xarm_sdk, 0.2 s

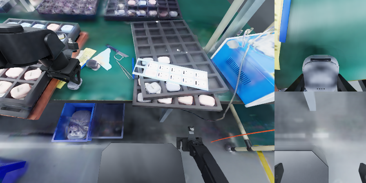R 306 -272 -362, 43 -1 -90, 0 -100 1, 99. L 466 277 49, -3 1 -100, -18 -98 -1, 40. Base. Camera 219 25 399, 50 1 -87, 1 -100 -1
right.set_servo_cartesian([306.3, -272.1, -362.0, 179.6, -25.4, 0.1])
right.set_gripper_position(844)
left.set_servo_cartesian([466.4, 277.2, 48.6, -179.5, 1.6, -10.3])
left.set_gripper_position(340)
base.move(0.0, 0.0, 0.0)

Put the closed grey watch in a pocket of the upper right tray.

right.set_servo_cartesian([306.1, -272.0, -362.1, 179.5, -25.4, 0.1])
right.set_gripper_position(850)
left.set_servo_cartesian([471.0, 276.0, 56.2, -179.6, 0.5, -10.5])
left.set_gripper_position(292)
